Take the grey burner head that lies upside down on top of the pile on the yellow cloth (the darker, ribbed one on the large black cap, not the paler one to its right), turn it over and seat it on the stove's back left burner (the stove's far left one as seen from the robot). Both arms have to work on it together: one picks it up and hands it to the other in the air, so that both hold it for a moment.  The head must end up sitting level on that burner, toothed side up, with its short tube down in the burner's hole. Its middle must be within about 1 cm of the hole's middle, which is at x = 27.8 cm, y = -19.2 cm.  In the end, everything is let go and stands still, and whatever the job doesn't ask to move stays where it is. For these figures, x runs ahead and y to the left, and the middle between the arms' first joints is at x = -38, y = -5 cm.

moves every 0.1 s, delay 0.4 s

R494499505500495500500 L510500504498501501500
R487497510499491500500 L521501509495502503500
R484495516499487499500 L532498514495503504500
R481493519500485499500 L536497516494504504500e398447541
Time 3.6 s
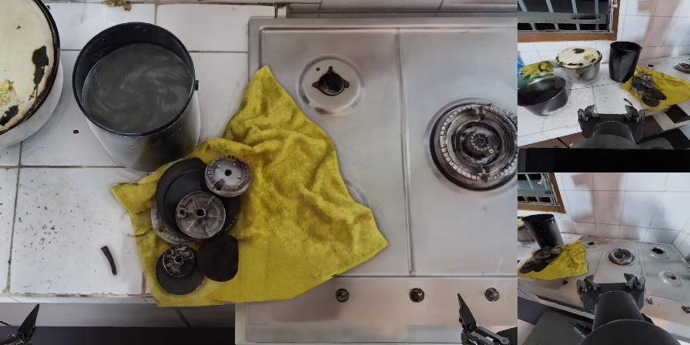C572 R579774300481556581597497525090e591710150 L414778298523560576596496473090e411733155

R485495517500487499500 L534503506493505503500e410449548
R484495516500487499500 L533504506493505504500
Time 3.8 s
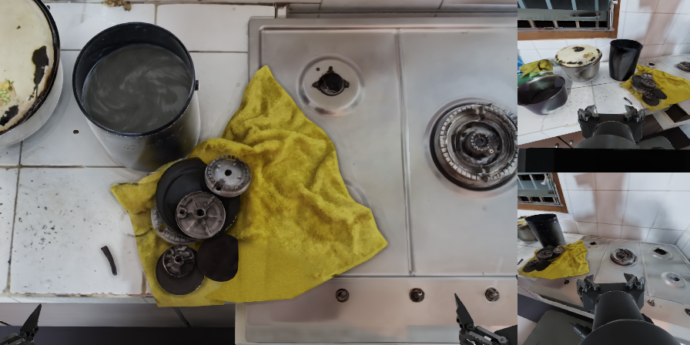C572 R577774301478556579596498529090e593710151 L416779298522563574596497474090e408733156

R482495517499486499500 L535503510492504504500
R485495516499488499500e532492534 L530499510494505503500e454480573
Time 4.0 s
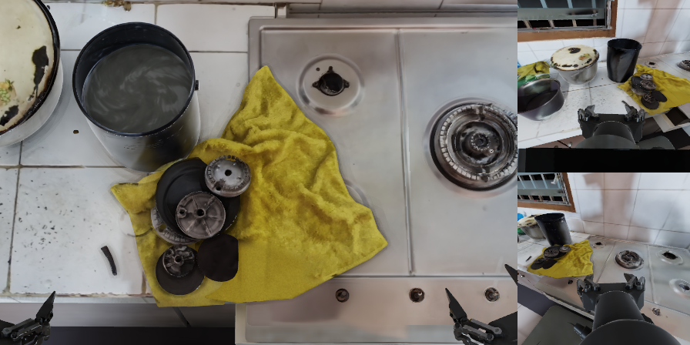C572 R573773305468557576592498540090e601711157 L423778304521566572596499473090e391726164

R485494517500487499500e532490537 L529499510495505503500
R482495516499485499500 L532500513494503504500
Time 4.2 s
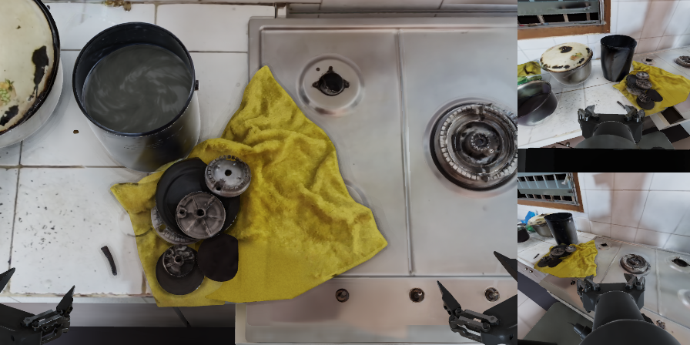C572 R570772307464557573589498546090e606711161 L427779304521570569596499471090e377719173

R485495515499488499500 L528500512495503504500e486497575
R484494517500488499500 L528500513494504505500e495504574
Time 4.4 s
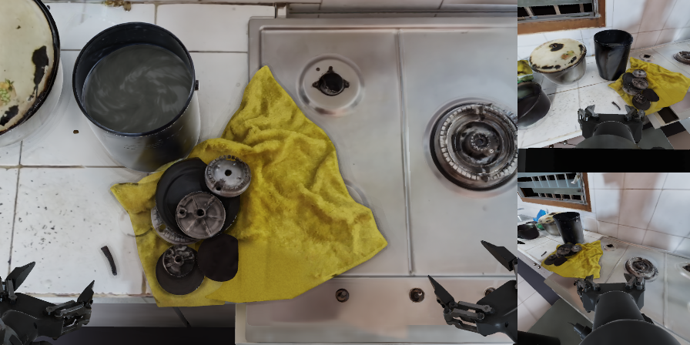C572 R567771310457558569584498554090e612711167 L434779306521574564595500469090e366715189

R481495517500486499500 L530500516494504505500
R484496515500487499500 L529500515494504505500e507503576
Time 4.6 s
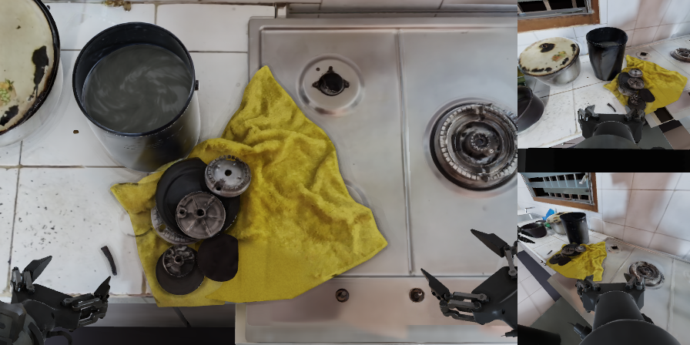C572 R563770313451558565579498561090e618709174 L440779308521577560594500467090e360713203

R484496515499487499500 L533501517493504506500e514504583
R481496517499486499500 L536501520493505507500e522503587
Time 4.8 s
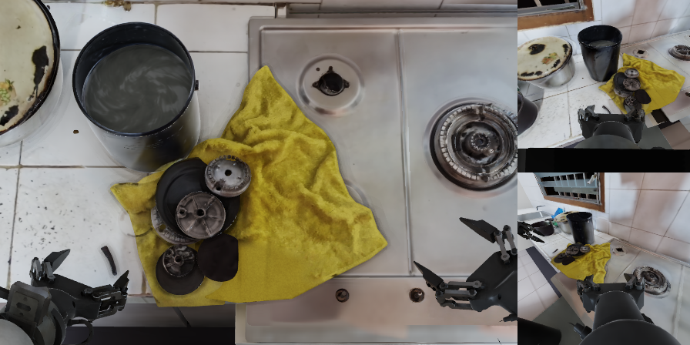C572 R560769316446559560573498568090e623708182 L445780310520580557594501466090e358714217

R484496516499487499500 L532500519495504506500e522501573
R484497515499487499500 L528502519496503505500
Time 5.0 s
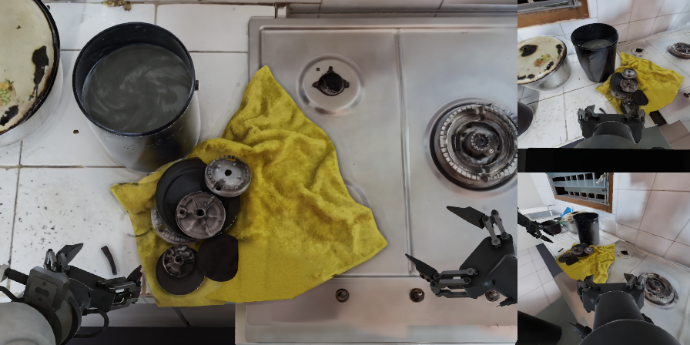C572 R557768319441559555567498575090e627706190 L450780312520582554593501464090e358715228

R484496515499487499500 L525506516496502503500
R485497514499488498500 L524506515496502502500e522499539
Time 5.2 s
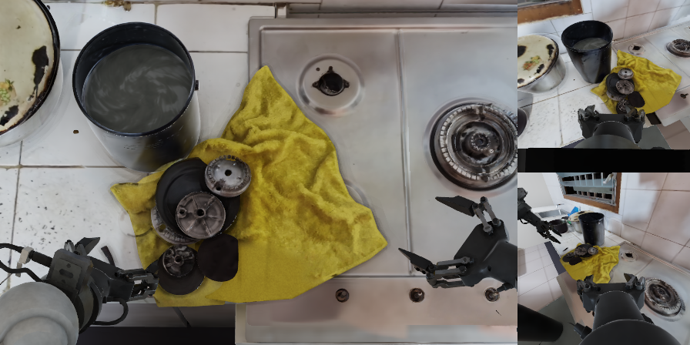C572 R553768321436560549560499580090e630703199 L457781314519585549593501462090e361717242

R491499509500492499500 L512504509498501502500e511490525
R493500506499494499500 L508504509
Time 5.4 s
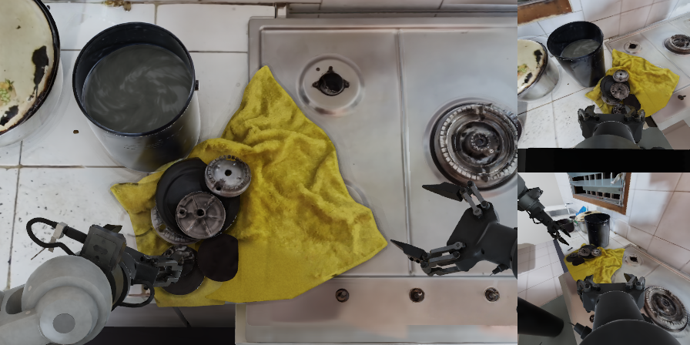C572 R550767324432560542552499585090e633699209 L463781318516588545591504460090e366718257

R493500506499494499500 L509507507499500501500
R492499506499494499500 L510507507e509491517
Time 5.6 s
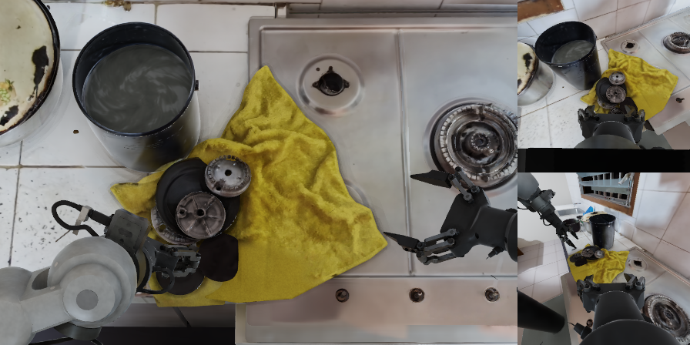C572 R547766327429560536545499589090e635694218 L469782321516589542591504458090e371719265

R494501504499495499500 L507506507e506484516
R495501503499496500500 L505505506
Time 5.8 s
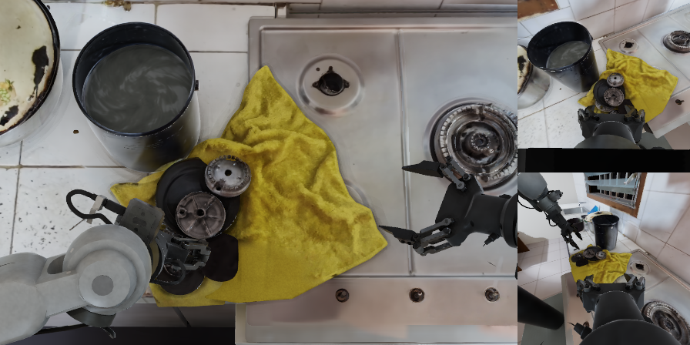C572 R545765329427561532540499592090e635691224 L471783323515590541590504458090e373718270

R496501503499497500500 L504504504
R497501502499497500500 L504503503499501500500e504486511
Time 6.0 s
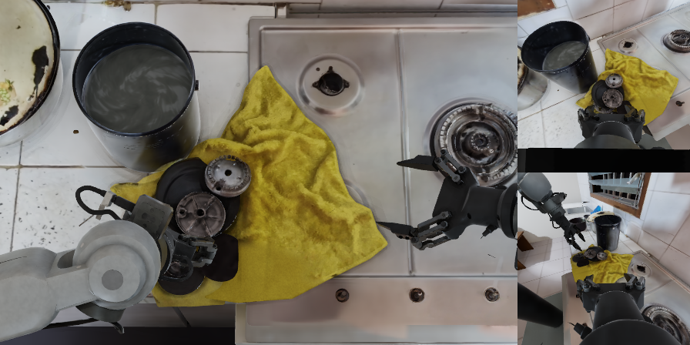C572 R543765330426561529536499593090e635688228 L473784324515590540590504458090e375718273

R497501501500497500500 L504503503e504481513
R497501502500498500500 L502502505
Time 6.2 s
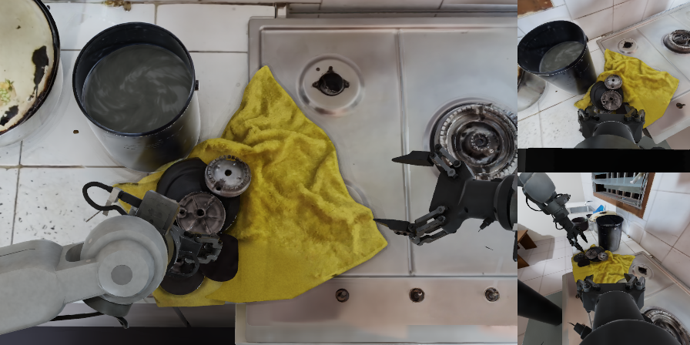C572 R542764331426561527533499594090e634686232 L475785325514590540590504458090e376715276

R497501502499498500500 L503503503
R497501501 L503502502e505486510
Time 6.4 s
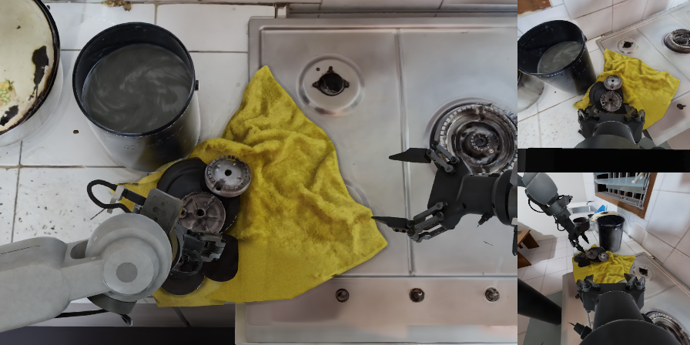C572 R542764332425561525531500595090e634685235 L476786325515591540590504457090e377714277

L502501501e503485509
hold
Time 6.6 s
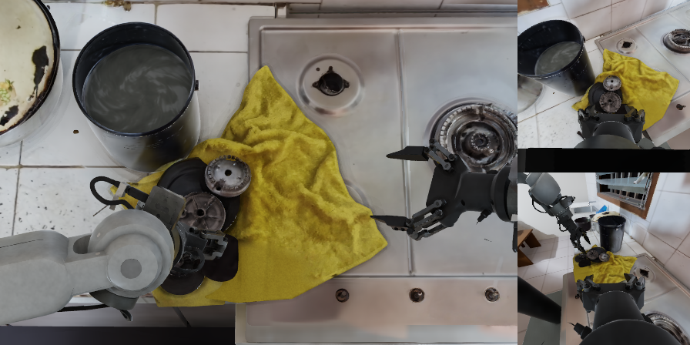C572 R541764333424561524529499596090e634684237 L476787326515591539590504457090e378711279

hold
hold
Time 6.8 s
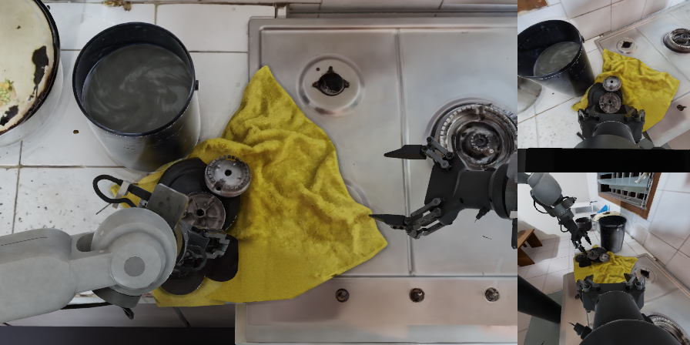C572 R540764333424561522528500596090e634683238 L477787327515591539590504457090e379710280

hold
L501508503501500501500
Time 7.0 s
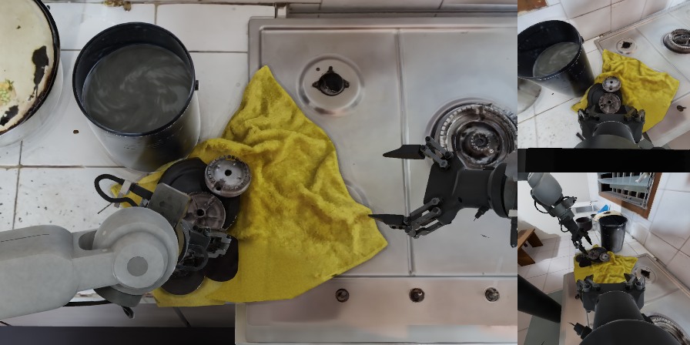C572 R540765333424561522528500596090e633683238 L477787327515591539590504457090e379707282

L502515506502500502500
L502513503e507494509
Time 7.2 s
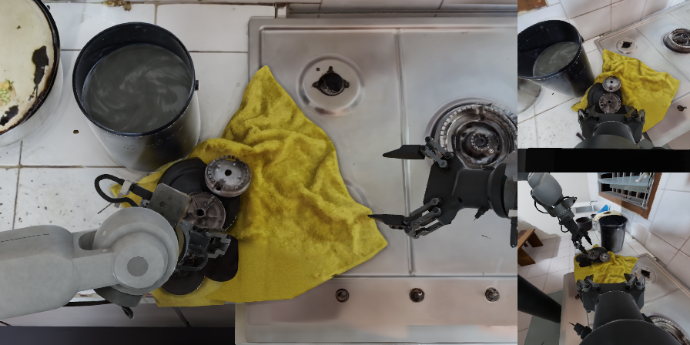C572 R540765333424561522528500596090e633683238 L477787327515591539590504457090e379707282

L501511503501500501500e507490510
L500509506
L500510504501500502500
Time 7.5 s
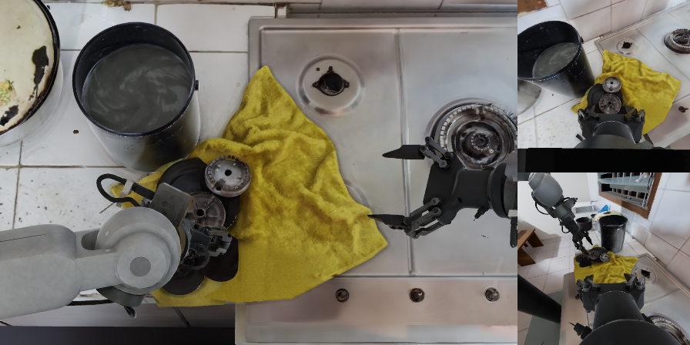C572 R540765333424561522528500596090e633683238 L478789329513590541590506457090e380707283

L501508503
L501508502e505493507
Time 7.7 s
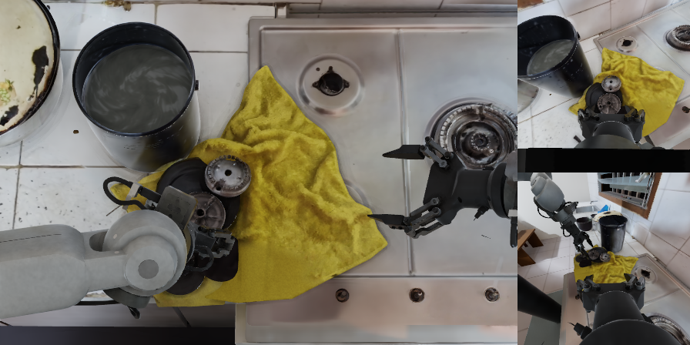C572 R540765333424561522528500596090e633683239 L478791329513590541590506457090e381707284

L500507502501500501500e505490507
L499505503
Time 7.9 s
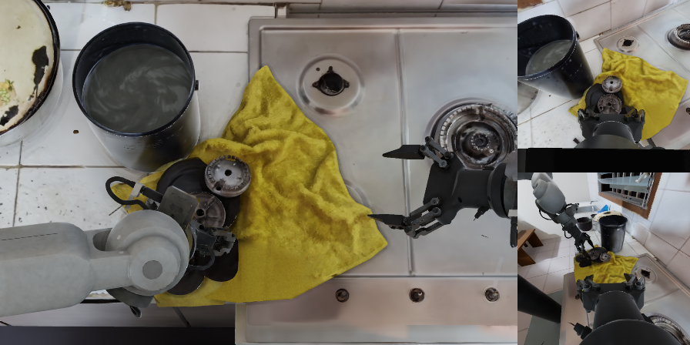C572 R540765333424561522528500596090e633683239 L478793330513590542590508457090e382706286

L500505502
L500505503
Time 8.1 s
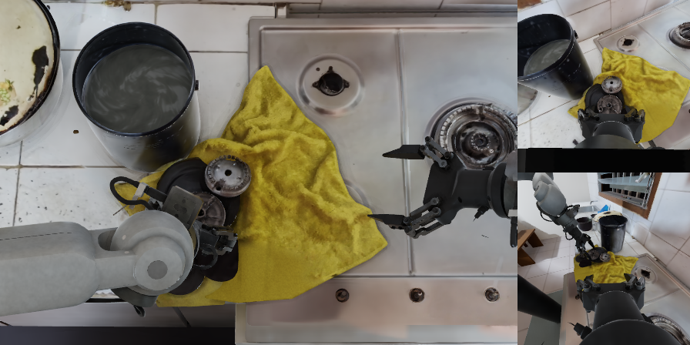C572 R540765333424561522528500596090e633683239 L479795330512590542590508457090e384706287

L500504501
L500502500501500501491e503494504
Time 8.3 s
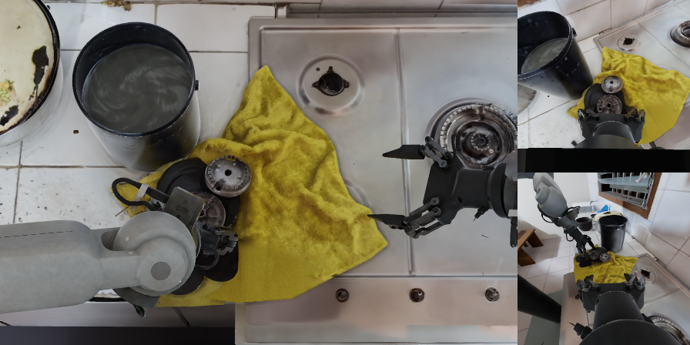C572 R540765333424561522528500596090e633683239 L479796331511590543590509457090e385704288

L500501500501500500491e503493504
L500500499500500500493
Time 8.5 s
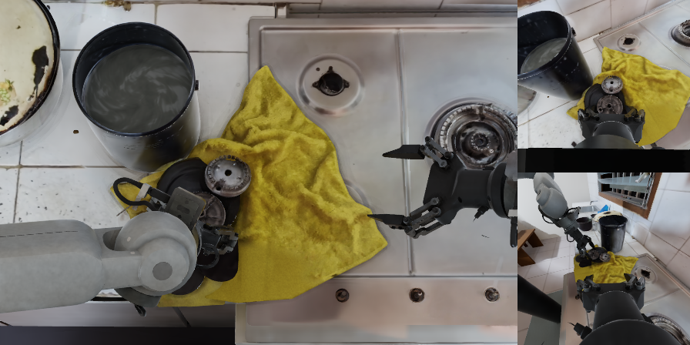C572 R540765333424561522528500596090e633683239 L479796331511590543590509457090e385704288

hold
hold
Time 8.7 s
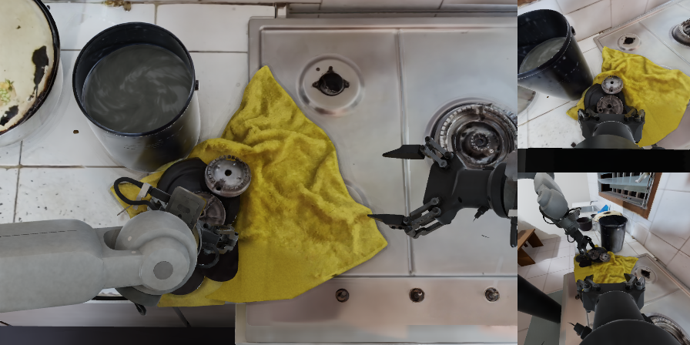C572 R540765333424561522528500596090e633683239 L479797331511589543590510457089e385704289

hold
hold
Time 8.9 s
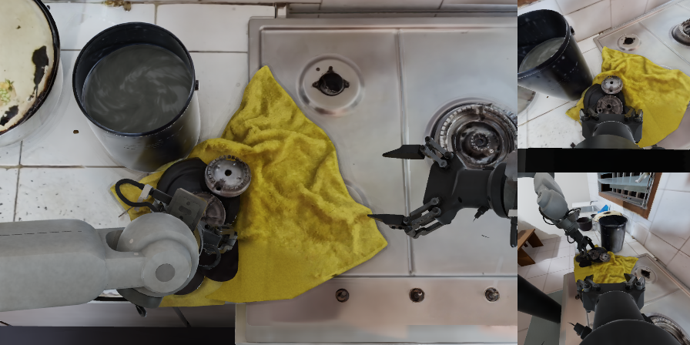C572 R540765333424561522528500596090e633683239 L479797331511589544590510457082e386703290

L500500500500500500460
L500500500500500500460
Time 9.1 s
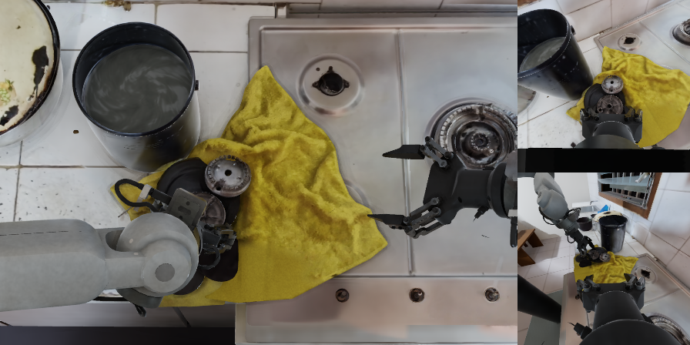C572 R540765333424561522528500596090e633683239 L479797331511589544590510457081e386703290

L500500500500500500460
L500500500500500500460
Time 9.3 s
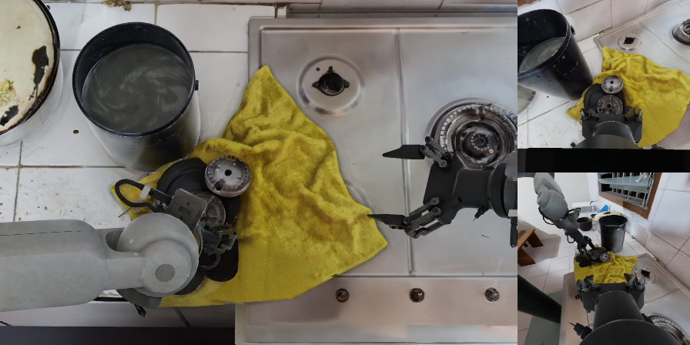C572 R540765333424561522528500596090e633683239 L479797331511589544590510457081e386703290

L500500500500500500460
hold
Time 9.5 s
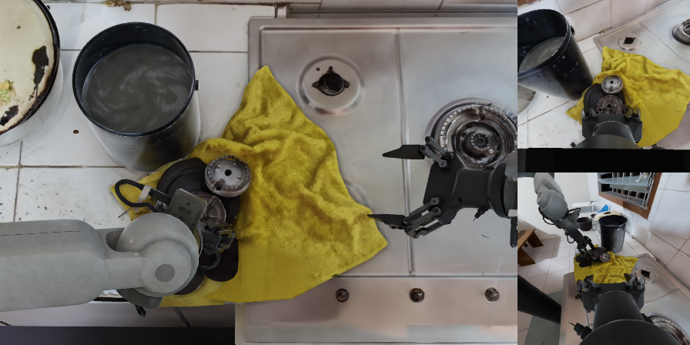C572 R540765333424561522528500596090e633683239 L479797331511589544590510457075e386703290

hold
hold
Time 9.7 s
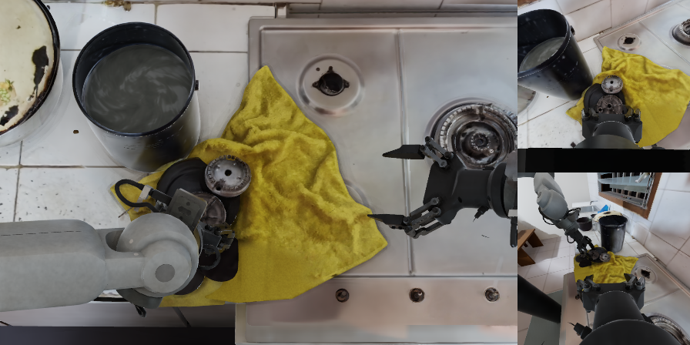C572 R540765333424561522528500596090e633683239 L479797331511589544590510457075e386703290

hold
R498499501499499502500 L500487498500500499490
R495499502499499505500 L500474495500500497490
R492501502497500507500 L504470500500498490490
R490502501496500509500 L508475503499495483490
R489502500496500510500 L508481506498494481490
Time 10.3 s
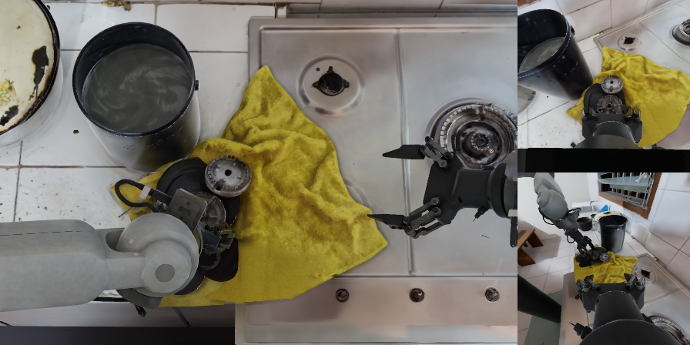C572 R540764333424561522528501596090e633683239 L479797331511590543590510457075e385702289

R489504500496500510500 L508485506498495481490
R489504500496500510500 L508488506498495482490
